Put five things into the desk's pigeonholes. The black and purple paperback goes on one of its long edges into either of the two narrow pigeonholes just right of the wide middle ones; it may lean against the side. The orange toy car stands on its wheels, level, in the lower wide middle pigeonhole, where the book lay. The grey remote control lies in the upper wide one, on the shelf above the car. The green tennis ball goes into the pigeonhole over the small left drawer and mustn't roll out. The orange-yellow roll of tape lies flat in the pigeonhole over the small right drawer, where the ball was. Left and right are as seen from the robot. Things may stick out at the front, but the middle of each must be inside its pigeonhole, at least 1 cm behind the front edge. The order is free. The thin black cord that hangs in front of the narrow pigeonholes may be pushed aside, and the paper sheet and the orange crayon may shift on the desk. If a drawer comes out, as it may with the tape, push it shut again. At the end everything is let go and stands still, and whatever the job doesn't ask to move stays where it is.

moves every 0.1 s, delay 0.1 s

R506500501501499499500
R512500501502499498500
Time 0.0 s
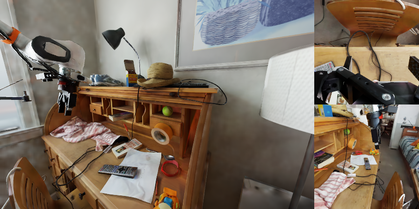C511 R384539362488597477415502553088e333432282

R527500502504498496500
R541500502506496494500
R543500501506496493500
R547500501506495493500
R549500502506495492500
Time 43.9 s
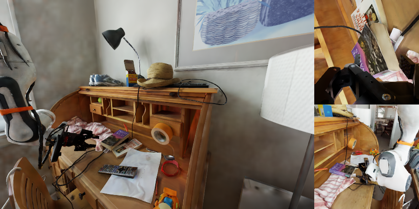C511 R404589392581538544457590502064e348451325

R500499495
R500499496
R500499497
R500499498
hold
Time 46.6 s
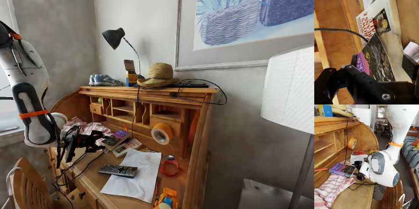C511 R418593396582535545463593495072e354457330

R515513511498497501500
R514513510498497501500
R513513511498497501500
R513513511498497501500
R512512510498498501500
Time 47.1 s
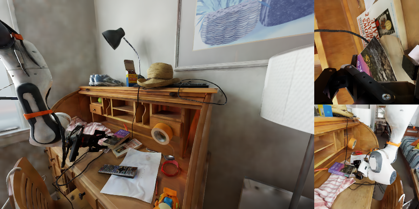C511 R421593398582536545463593495072e356458330

R511512509498498501500
R509512508497497501500
R507512508497497501500
R506512507497497501500
R506512507498497501500
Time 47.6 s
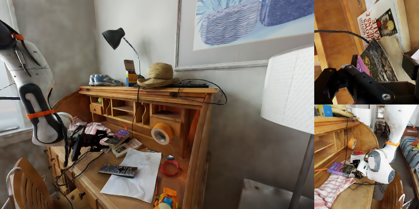C511 R423594398582536545462593495072e356459331

R506512507498497501500
R505511506
R504508504
R501505503
hold
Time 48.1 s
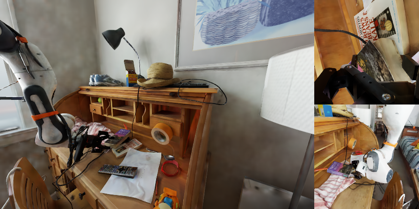C511 R424597400581537546462592493072e358461332

hold
R498497500
R498497499
R498497499
R498497499
R498497499
R498497499
R498497499
R498497499
R498498500
R498498500499499500500
R497499501497497499500
R497501502496495499500
R496503503494493499500
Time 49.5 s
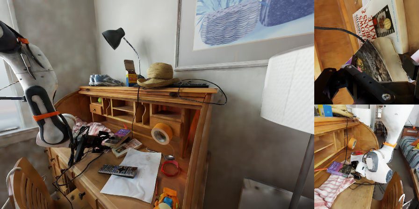C511 R424597401580538547462592491072e358461332

R496504503493491499500
R498505503492491499500
R499506502492491499500
R503505502494493499500
R506504503496495499500
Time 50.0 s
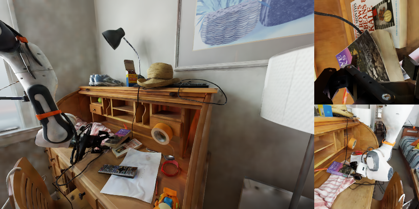C511 R422598403575541553465591479072e358461332

R509503504497498500500
R511503506
R511503505
R511504505
R511505504
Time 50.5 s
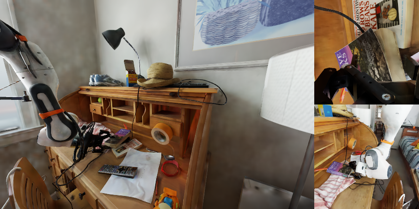C511 R423598405573542554466591476072e358461332

R511505504
R511505504
R510506503
R509507502
R509507501
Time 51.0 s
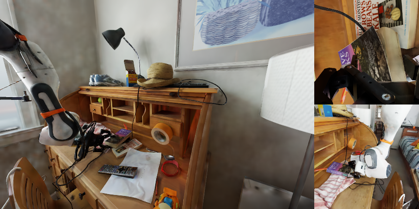C511 R423597405573542554466591475072e358461332

R509507501
R508507501
R506507502
R502506502
R500504501
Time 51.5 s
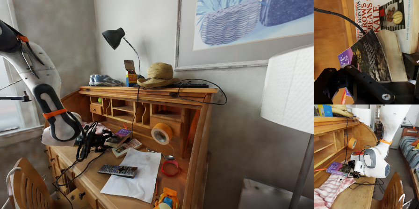C511 R426598406573542553466591475072e359462332

R498502500
R498502499
R498502499
R498502499
R498502499
R498502499
R498502499
R498502499
R498502499
R498502499
R498502499
R498502499
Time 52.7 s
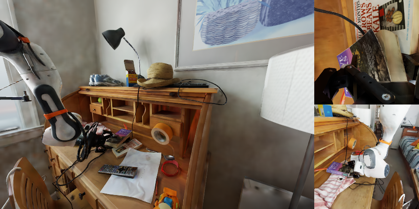C511 R426599406573542553466591475072e360462332

R498502499
R498502499
R498501499
R498501499
R498501499
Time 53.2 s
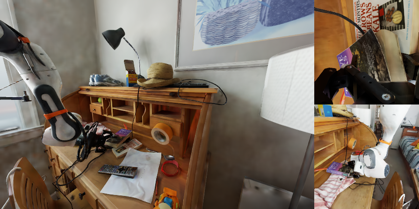C511 R426599406573542553466591475072e359462332

R498501499
R499501499
R499501499
R499501499
R499501499500500500460
R499501499500500500460
R499501499501500500460
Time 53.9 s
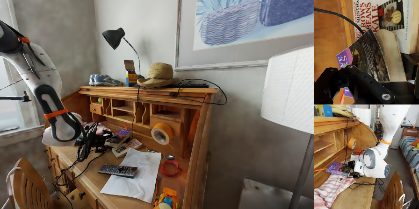C511 R426600406573543553466590475064e359462332

R501497501501500499460
R503493502502500499460
R503494502501500499460
R502494502501500499460
R502495502
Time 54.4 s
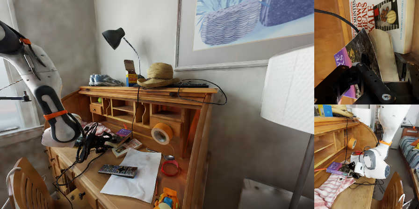C511 R425601405573543553465590475047e360463333

R502495501
R501496501
R501496501
R501495500501500499490
R500494499501500498490
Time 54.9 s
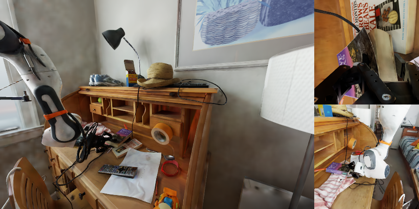C511 R425600406573542553466591475044e359463333

R499490497502500496490
R498486495503500493490
R495481492504500491490
R493477489505500489460
R491472487505500489461
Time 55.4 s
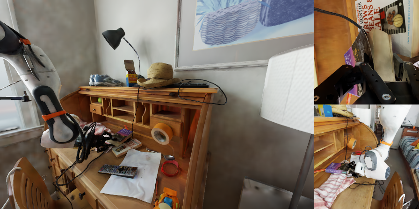C511 R426597406575536555471593478039e359463333

R492468485506501489462
R492463483507502489463
R493458482508504489464
R494455480508505490466
R494452479508506491468
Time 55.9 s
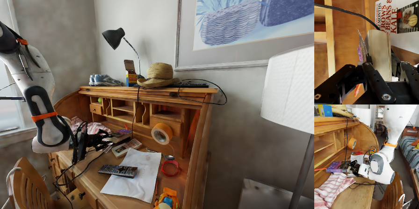C511 R423589403579522558484597485032e355461333

R494450478507506492468
R494448477507506492469
R494449477506506493490
R494451477505506494490
R495460479504506496490
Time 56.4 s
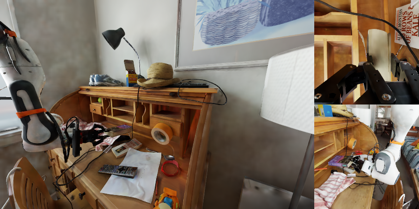C511 R422576400582511556491599493031e351455329

R496467481503505497490
R498476484502504497490
R499482487501504497490
R500486489501503497490
R500488490501503497490
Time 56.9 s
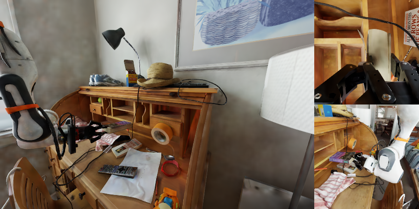C511 R420570397583509555492600496031e349451324

R500488491501503498490
R500488491500503498490
R499490492500503498490
R499491495
R499495497
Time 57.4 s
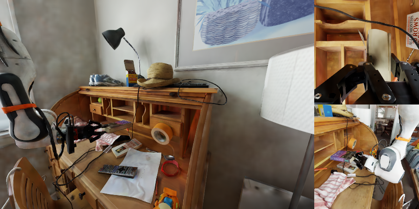C511 R421568395585507553493600497031e348450323

R500498499
hold
hold
R501502501
R501502501
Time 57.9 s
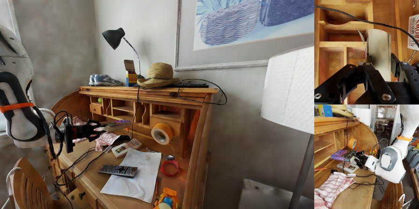C511 R420566394585507552495600496031e347449322

R501502501
R501502501
R501502501
R501502501
R501502501
R499500503
R498499505501499499490
R492494512502499498490
R485490518504498497490
R482488527504498497490
R482488532504497497490
R491492537503498497490
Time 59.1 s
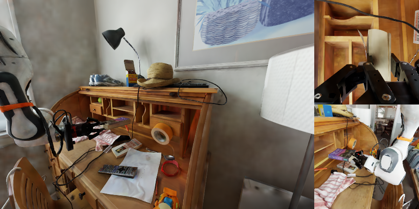C511 R417563398584503553497600499031e346449323

R501496539503499498490
R512501542
R518507544
R521511545
R522514542
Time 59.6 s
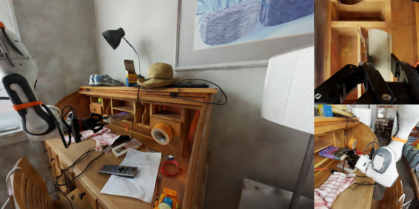C511 R417559411584498555501600503031e346451326

R519514533
R517514528
R515514525
R513513523
R511511518
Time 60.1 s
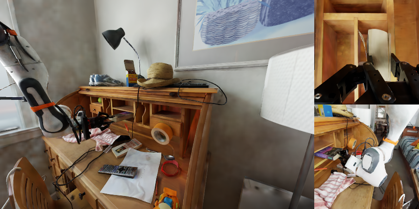C511 R422560421584497554501600504031e348456331

R510512516
R509512514
R509512514
R507511512
R507512512
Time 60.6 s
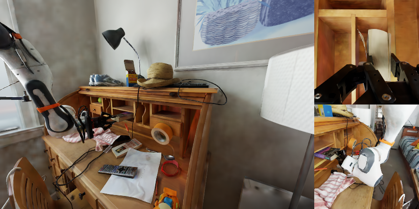C511 R424561425584497554501600504031e349458333

R507512513
R507511511
R507511510
R506510509
R505510508
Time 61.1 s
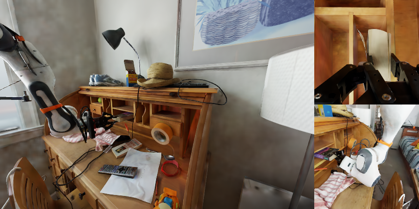C511 R425562427584497554501600504031e350460334

R504509507
R504509507
R503508506
R503508506
R503507505
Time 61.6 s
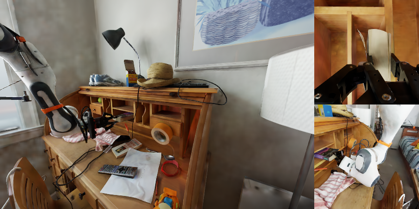C511 R426563427584498554500600503031e350461335

R502505504
R501503503
R500502502
R499502501
R498501500
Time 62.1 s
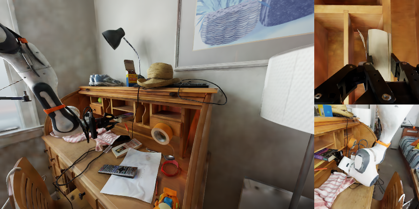C511 R427564428584499554500600503031e351462335

R498501500
R498501500
R498501500
R498501500
R498501500
R498501500
R498501500
R498501500500500500535
R499501500500500500535
R499501499500500500535
R499500499500500500527
